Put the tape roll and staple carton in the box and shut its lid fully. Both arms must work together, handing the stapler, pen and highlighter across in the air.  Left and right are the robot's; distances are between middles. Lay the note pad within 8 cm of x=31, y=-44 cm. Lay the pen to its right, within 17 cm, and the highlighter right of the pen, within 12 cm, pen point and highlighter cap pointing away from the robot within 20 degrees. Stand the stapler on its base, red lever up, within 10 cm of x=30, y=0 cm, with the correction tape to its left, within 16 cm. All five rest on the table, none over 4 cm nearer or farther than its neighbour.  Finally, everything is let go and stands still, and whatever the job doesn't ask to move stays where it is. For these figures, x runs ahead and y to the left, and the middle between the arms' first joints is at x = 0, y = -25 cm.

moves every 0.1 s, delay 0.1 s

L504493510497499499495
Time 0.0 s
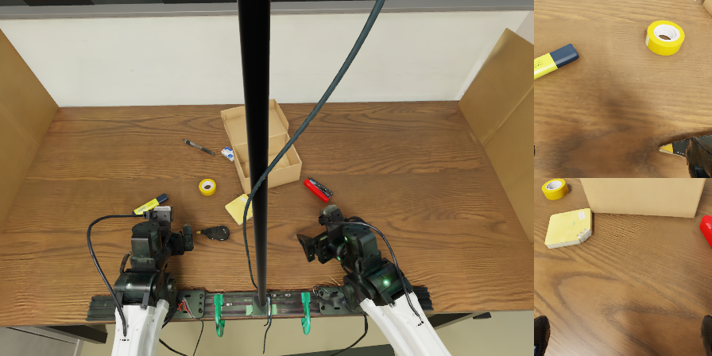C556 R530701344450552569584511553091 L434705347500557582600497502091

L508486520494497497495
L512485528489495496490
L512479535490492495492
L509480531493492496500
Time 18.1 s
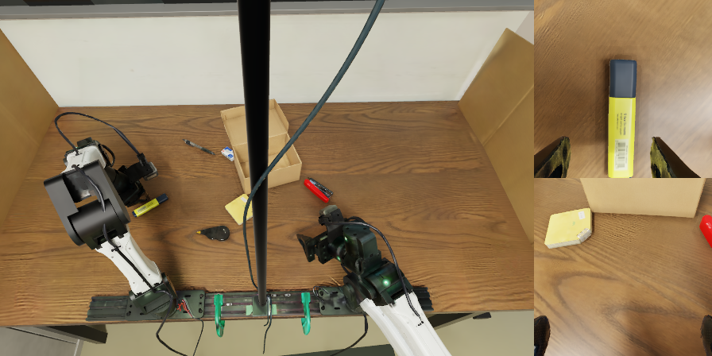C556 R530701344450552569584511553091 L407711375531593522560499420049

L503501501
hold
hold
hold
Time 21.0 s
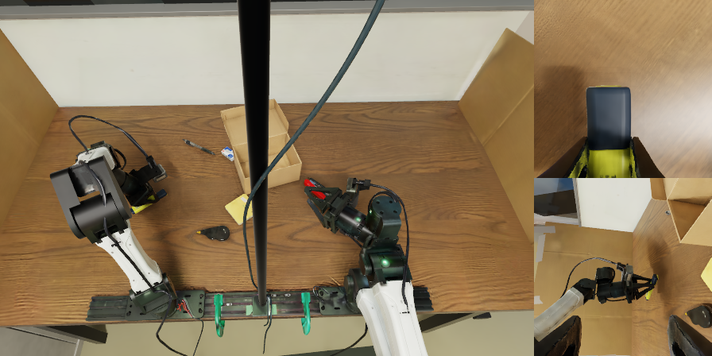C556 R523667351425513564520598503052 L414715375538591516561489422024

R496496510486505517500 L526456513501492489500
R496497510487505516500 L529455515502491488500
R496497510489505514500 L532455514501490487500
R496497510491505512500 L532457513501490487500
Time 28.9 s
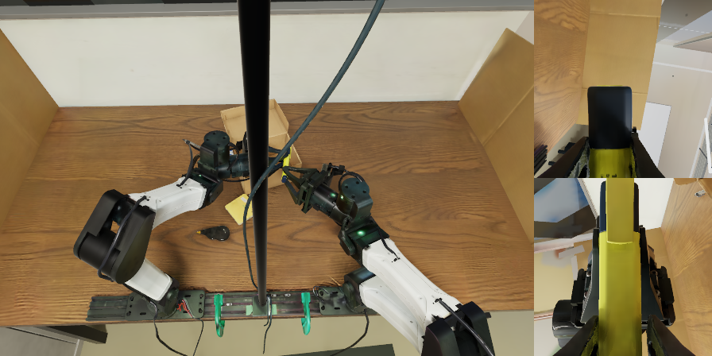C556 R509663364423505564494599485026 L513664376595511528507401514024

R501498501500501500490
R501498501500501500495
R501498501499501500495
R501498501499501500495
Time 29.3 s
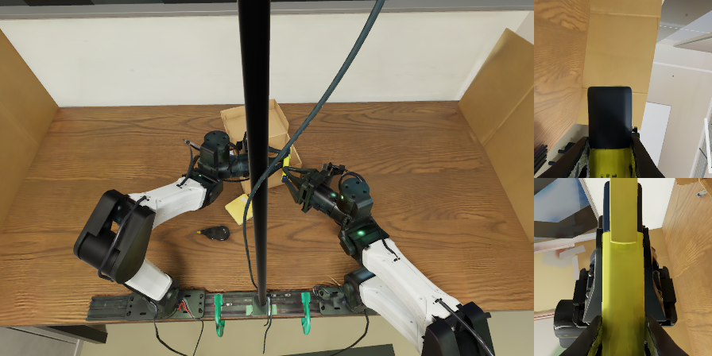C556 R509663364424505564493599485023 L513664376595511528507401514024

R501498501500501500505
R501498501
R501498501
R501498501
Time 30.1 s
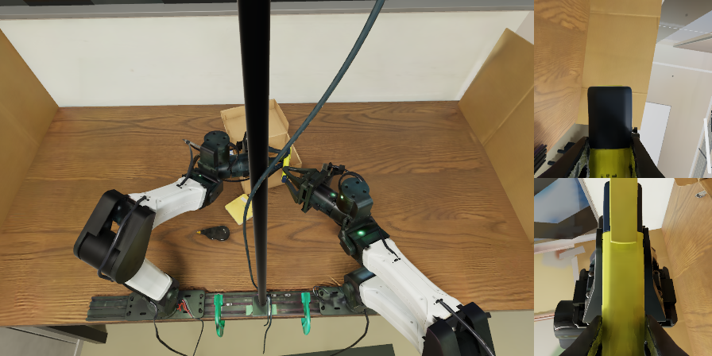C556 R509662364424505565494599485023 L513664376596511528507401514024

hold
hold
L499500500501500500523
L499500500501500500523
R500498500 L499502500500500501513
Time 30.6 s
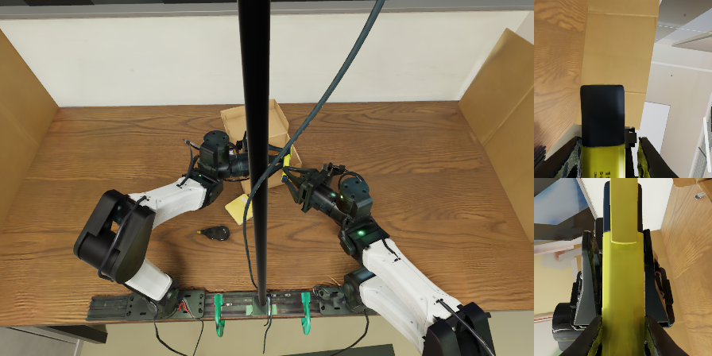C556 R509663365424506565494599484023 L513663376596510528506401513040

R499496499 L499503499
R499496499 L486498495501501501500
R499496499 L472493492503501500500
R499496499 L473493491503502500500
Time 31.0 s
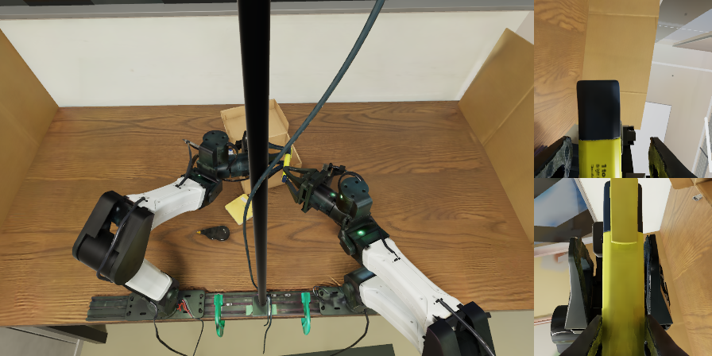C556 R509663365425506566494598484023 L511662375595510529507401512047

R505501501501498497500 L471495493501501503495
R510505503501497493500 L469498495499500505495
R513507503502497491500 L466493498501499505492
R518510504503495487500 L469497508500497507494
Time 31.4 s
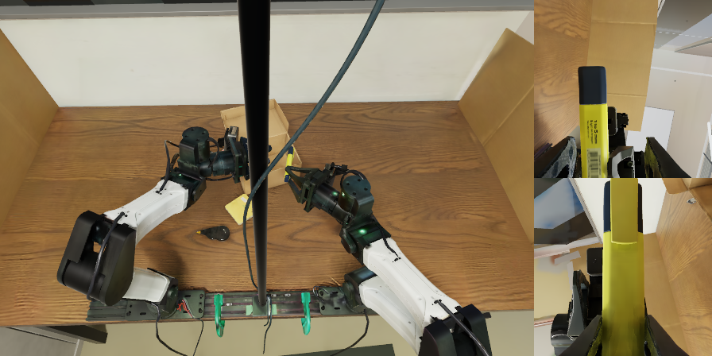C556 R512665366425510566498598482023 L499659375594514533510401512039

R523513505504494484500 L473506518498495511500
R521511504505494484500 L478505522499494510500
R520511502506492483500 L477503527501493511500
R523512502506491482500 L474508532499491514500
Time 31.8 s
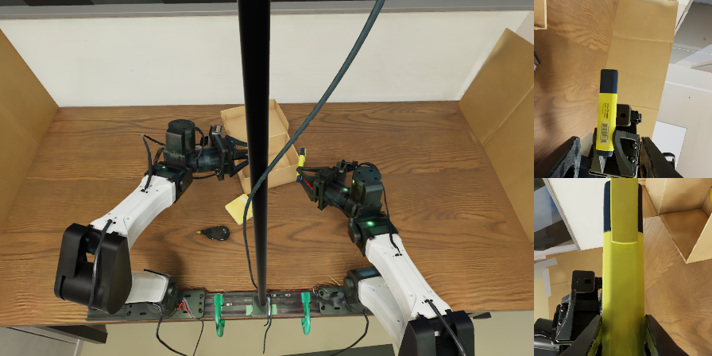C556 R520671369427523564513597480023 L490662379589527537520404521037

R522510502507492483500 L475508532499492513500
R522510501508491482500 L473508534500491514500
R524511501508491481500 L471510535499491515500
R523508502509492482500 L473509533499491514500
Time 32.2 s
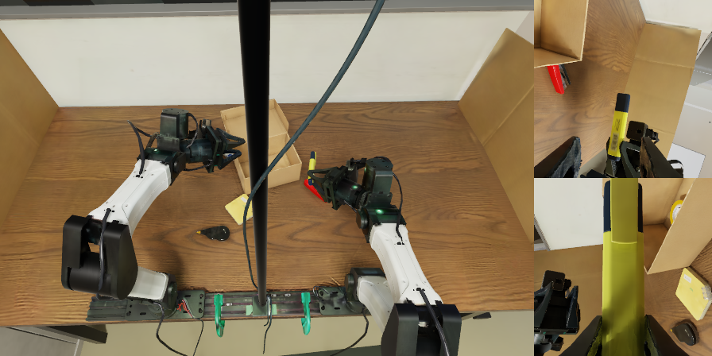C556 R528676370429535562527594478023 L483665386581540542530409529037

R525510503510492481500 L472510535499491515500
R529514503508493479500 L470512536498490516500
R527512503508494480500 L472512534498491515500
R528513503509493479500 L470514535497490516500
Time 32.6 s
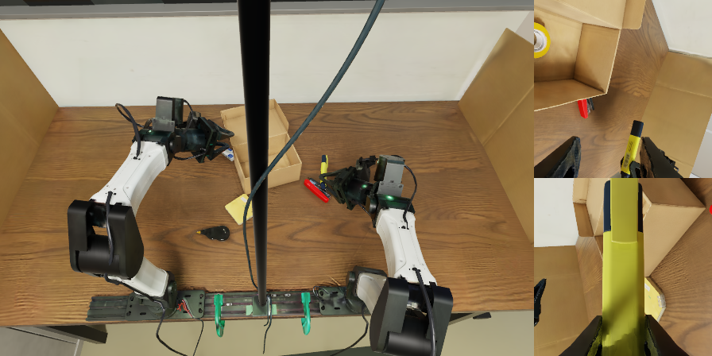C556 R537682371434547559544587479023 L474668395570554546540416536037

R532516502508493478500 L469515536496489517500
R531516501506494479500 L470514534497490515500
R531517500506494478500 L469516534496489516500
R532517500506494478500 L467518534495489516500
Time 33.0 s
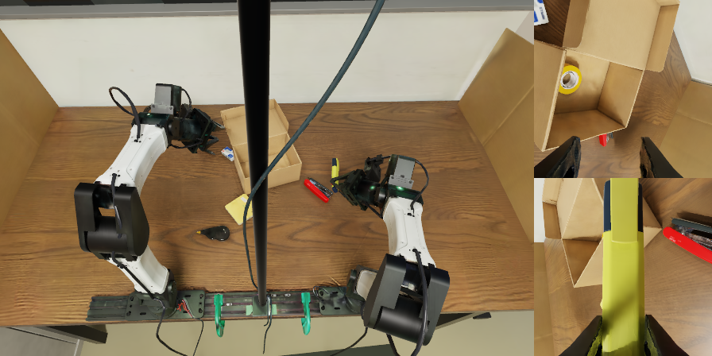C556 R548688372442558558562577485023 L465672405555568549550426546037

R530517500505494480500 L469517533495489515500
R529523495502494481500 L468519532494488515500
R527529490500494481500 L467520532494487515500
R525530488499494483500 L469519531494488514500
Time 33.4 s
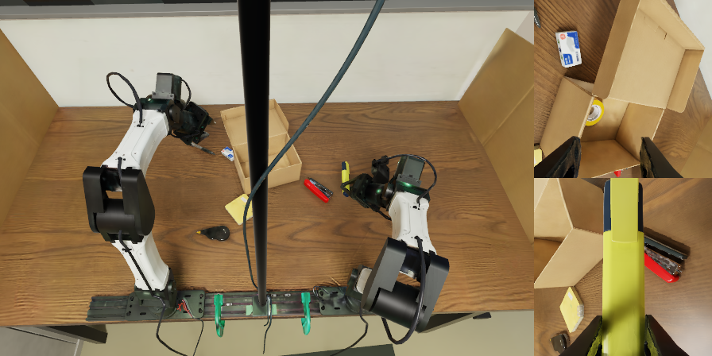C556 R556694372451566557574566489023 L459676412541576550554436554037

R525529489499495482500 L467522531493487515500
R527530489499495482500 L465523532493486517500
R523528489499495484500 L468522530494487515500
R525531487498495483500 L471525529494488516500
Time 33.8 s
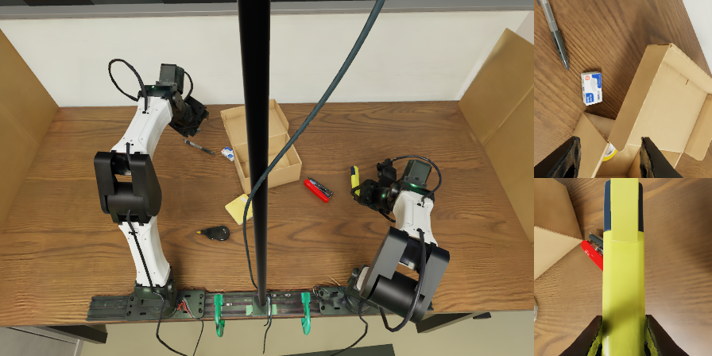C556 R565700371462573557586551493023 L451681421525584547557448563037

R526533485498495482500 L475527530493488517500
R527536484498496481500 L474529530493487517500
R526537483497496482500 L472531528493486517500
R522536482496496483500 L474531524493486516500
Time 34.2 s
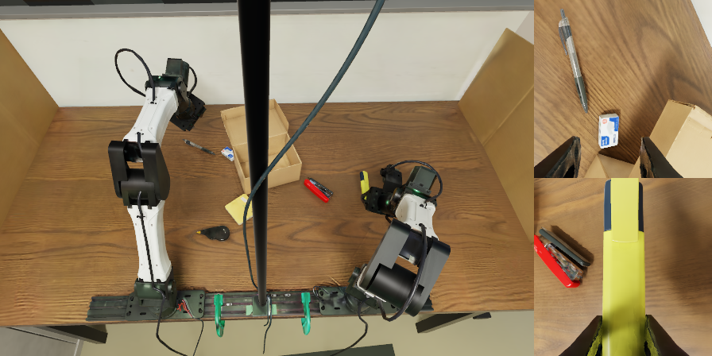C556 R574707370475578558594533497023 L443688430506590543558462572037

R520535482495496484500 L476529522494487516500
R517534483495496486500 L479529519495488514500
R515534483495496487500 L482530517496489514500
R507533486495496488500 L485530513496489512500
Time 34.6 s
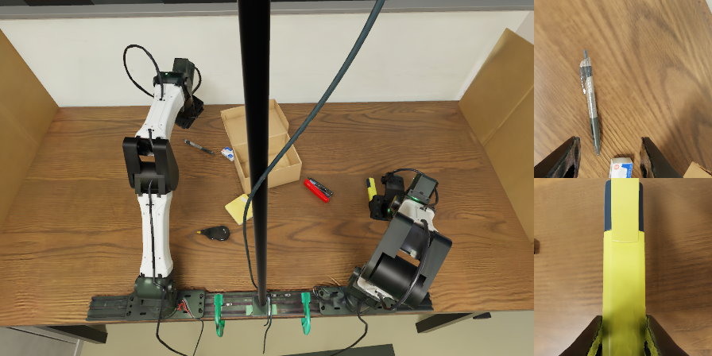C556 R582714369488581558599515500023 L436695437489592537555475579037

R501532488495495489500 L487530510496490512500
R500527492496497493500 L489528507496491510500
R498523495496499496500 L491526505496491509500
R497519496497500498500 L493525503497493507500
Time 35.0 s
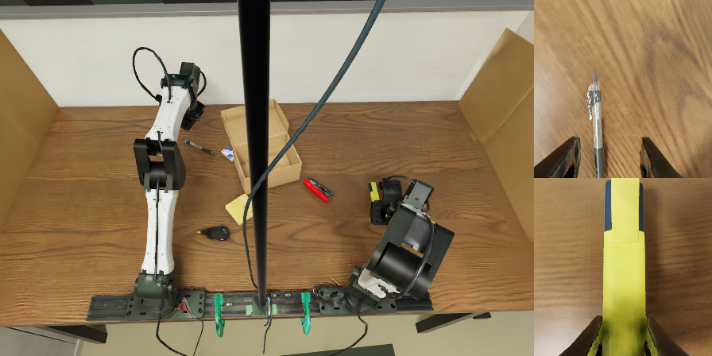C556 R586720370498581559600501502023 L432703440476592531552485584037

R495517494497500500500 L495525502497494506500
R494516492496500502500 L497523499497495504500
R493515491496500503500 L498525498496496503500
R493514493497500502500 L498525497496496503500
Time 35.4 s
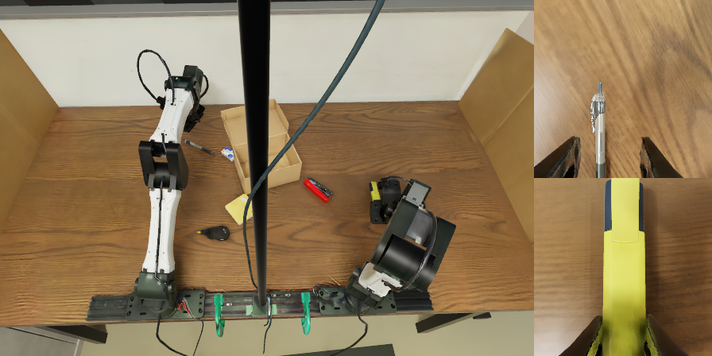C556 R587722371499581559600499502023 L431705441472591530550487586037

R493512493497500502500 L499524497496497503500
R492514493497500503500 L499527497496497502500
R493515493497500503500 L499530496495497502500
R493515493497500503500 L498529494494497502500
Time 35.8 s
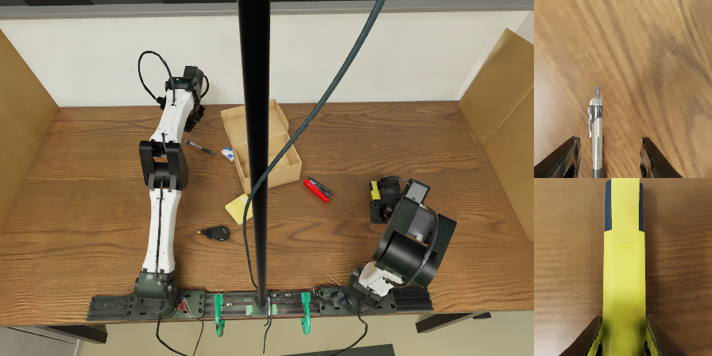C556 R587723372500580559600498503023 L431706441472591531549486586037

R492514492496500503500 L499524495495497502500
R491512491496500503500 L499524495495497502500
R492511491497500503500 L499523496496497502500
R492510491497500503500 L499522496496498502500
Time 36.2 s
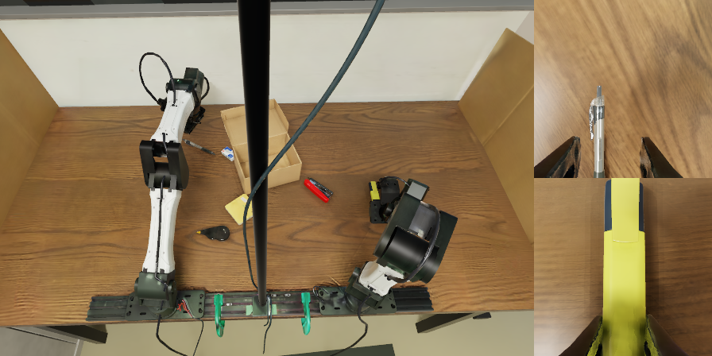C556 R587724373500581559600498503023 L431708441471591530549487586037

R492510491497500503500 L499521495496498502500
R493509492497500503500 L499518495496498501500
R495506494 L500513497497498501500
R497503497 L500507499
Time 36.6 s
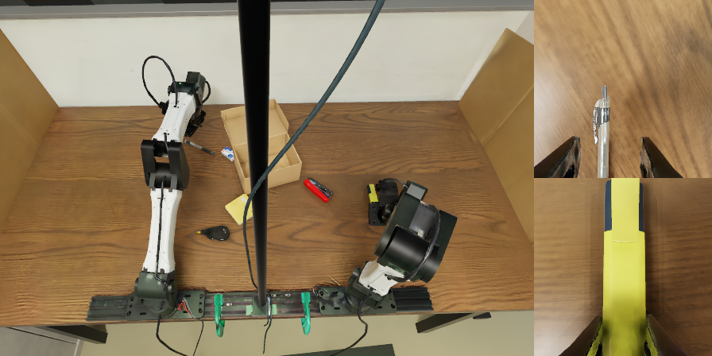C556 R586726371499582558600499503023 L431712440470592527548490587037

R497502498
R498501499 L500491504503500500500
R498501499 L500488504504500499500
R498501499 L500490503503501499500
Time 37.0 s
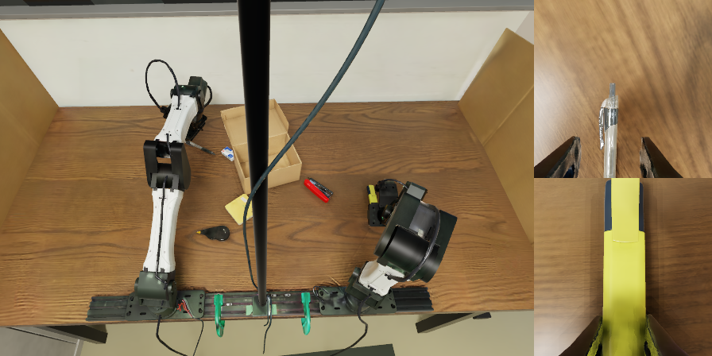C556 R586726371499582557600500503023 L431716440469592524547493588037

R498501499 L500491500
R498501499 L500491499
R499501499 L500491499
L500492500
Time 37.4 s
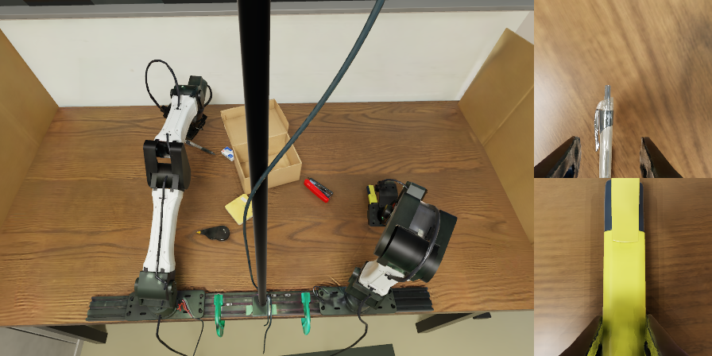C556 R586726371498582557600500503023 L431715440469592525547492588037

L500495500
hold
L500503499
L500503500
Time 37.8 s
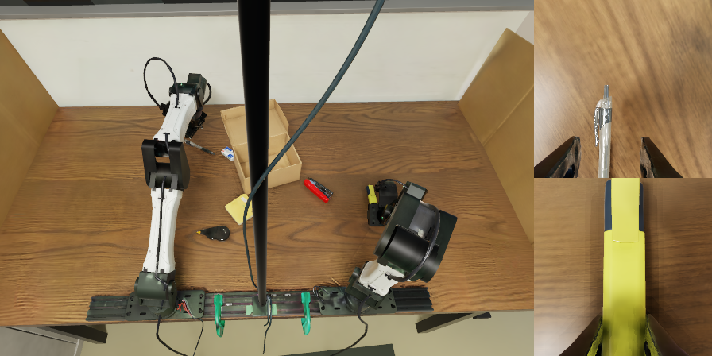C556 R586726371498582557600500503023 L431713440469591526547491588037

L501501500
hold
hold
hold
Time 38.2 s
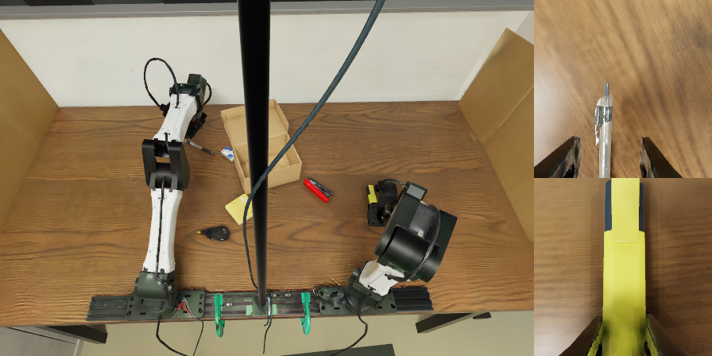C556 R586726371498582557600500503023 L431713440470592526548491587037

R500502499 L491506502501500500495
R500504499 L482512504501501500495
R500504499500500500519 L483527500498502501500
R500504499500500500519 L484537498496501501500
R500505498499501500511 L490532496496501501500
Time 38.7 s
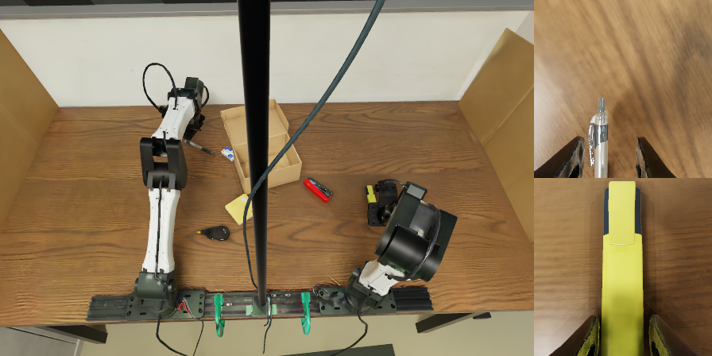C556 R586726371498582558600500503036 L428718442470591528549489586032

R500505497 L496527497497500500500
R500505497 L498527497497500500500
R501490498501500499500 L498523498497500500495
R503475500503499499500 L497522496496500500495
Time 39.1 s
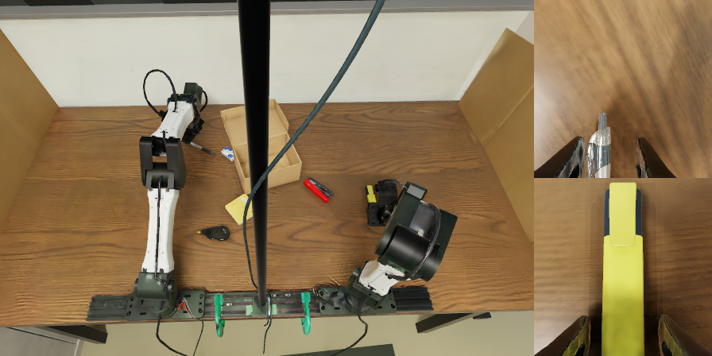C556 R585726371497581558600501503041 L427722443471591529550488586031

R505472502505499498500 L497521495496499500490
R501461509510501499500 L497521495496499500490
R495453510512502501500 L497521495496499500490
R491450510512503502500 L497521495496499500491
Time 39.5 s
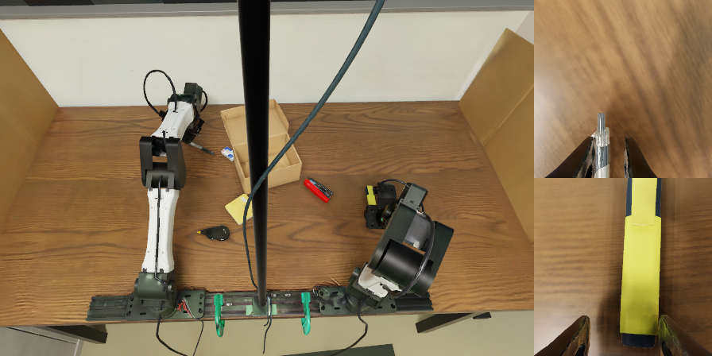C556 R581721366493582556600505504041 L427722443471591530550488586016

R482455510512506504500 L499520495496499500492
R473461509511507506500 L501517495497499500494
R470467506510509508500 L504515496497499500495
R469474503509511510500 L504515495497499500500
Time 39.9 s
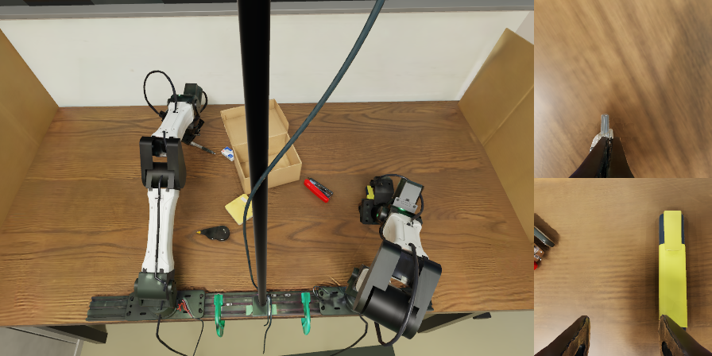C556 R573711367490577563599510503041 L427723443471591530550488586002

R469477503508512511500 L503515494496499500500
R468475505508512512500 L502515494496499500500
R481480505506512509500 L503515494496499500500
R482480505507512509500 L507501497499499500500
